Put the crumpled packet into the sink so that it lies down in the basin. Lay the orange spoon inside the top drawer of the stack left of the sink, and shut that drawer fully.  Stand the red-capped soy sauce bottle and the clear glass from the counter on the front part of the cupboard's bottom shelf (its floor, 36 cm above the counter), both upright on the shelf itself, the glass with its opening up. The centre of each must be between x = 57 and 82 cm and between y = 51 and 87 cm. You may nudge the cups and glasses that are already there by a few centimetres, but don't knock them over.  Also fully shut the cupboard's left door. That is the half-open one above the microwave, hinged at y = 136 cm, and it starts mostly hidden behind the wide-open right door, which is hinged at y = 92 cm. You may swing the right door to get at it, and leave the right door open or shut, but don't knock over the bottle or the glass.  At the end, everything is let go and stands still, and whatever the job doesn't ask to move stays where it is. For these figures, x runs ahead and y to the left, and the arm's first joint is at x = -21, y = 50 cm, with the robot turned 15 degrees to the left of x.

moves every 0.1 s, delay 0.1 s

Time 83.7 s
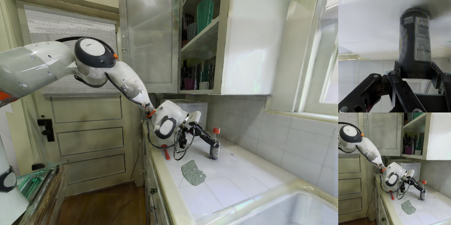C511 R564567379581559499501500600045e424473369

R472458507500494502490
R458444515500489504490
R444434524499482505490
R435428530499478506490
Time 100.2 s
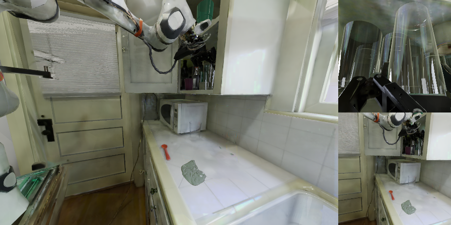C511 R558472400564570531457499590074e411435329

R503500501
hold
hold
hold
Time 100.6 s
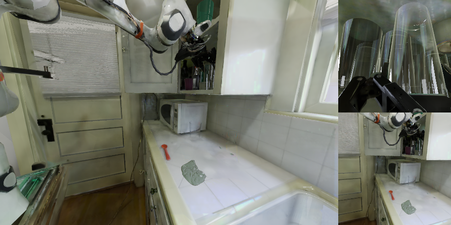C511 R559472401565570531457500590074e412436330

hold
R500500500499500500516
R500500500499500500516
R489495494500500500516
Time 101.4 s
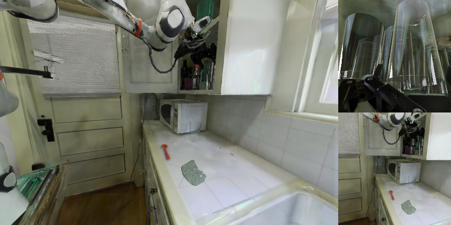C511 R558468400566568531457500591090e409434329

R431511477498504510500
R421535479496508516500
R414553483494511520500
R413567485491512521500
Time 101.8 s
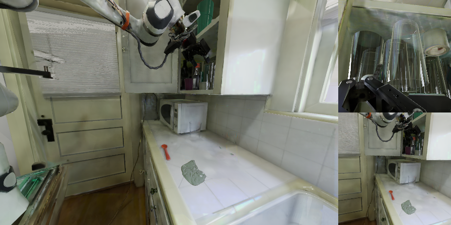C511 R543469396562573527462498593090e398429325

R415574485490512520500
R419577482488512519500
R421577479487512518500
R424577478486511516500
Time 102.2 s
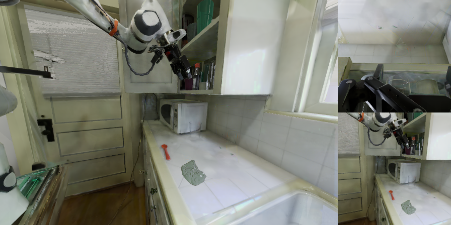C511 R521491395547587512475500597090e390427324

R425575477485510515500
R426575476484509513468
R427574474483509512468
R428574473481508510471
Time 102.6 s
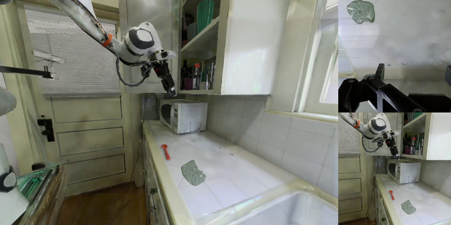C511 R503513392535594495484511598077e387427325

R429573472480507509481
R431573472479505508491
R434574472478504507500
R437575471477503505500
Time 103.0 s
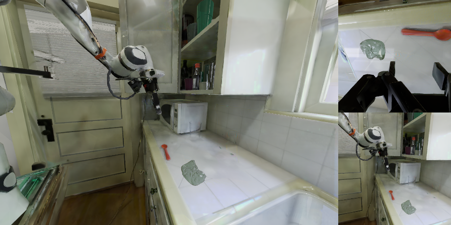C511 R487531388527594478489526596058e387427327

R439576470476501503500
R442577469475499501500
R445577469474497499500
R450579468474494496500
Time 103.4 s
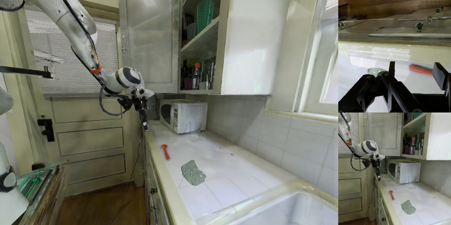C511 R472554382525587457489546588058e393430333

R455580469474492494500
R467583471474488491500
R477586473475485488500
R494587479478482486500
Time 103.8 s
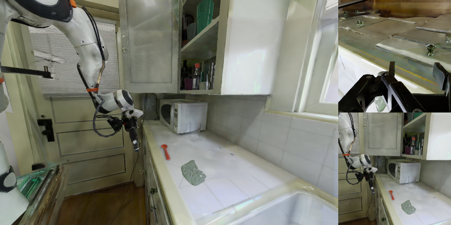C511 R461577376537572441486567573058e405438345

R508588484480481484500
R523583494484480484500
R531578501487480484500
R527560503490484488500
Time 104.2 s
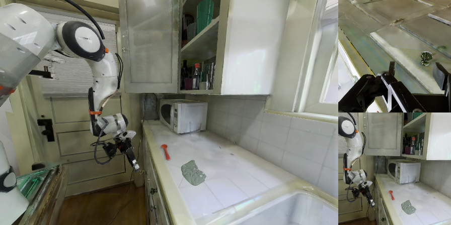C511 R465605373563551442484582555058e417459364

R519543503493489492500
R511524502495493495500
R506511501496495497500
R501502499496498499500
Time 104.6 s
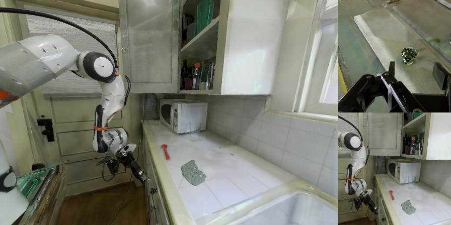C511 R471617374572544447485585550058e420474373

R497497496497499500500
R495496494497500500500
R494496493497500500500
R494496492497500500500
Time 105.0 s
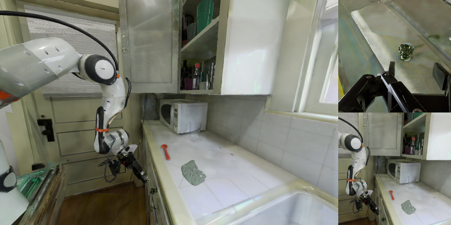C511 R472618375573543447486585550058e420476374

R493496492497500501500
R493497492497500501500
R493497493
R495497495
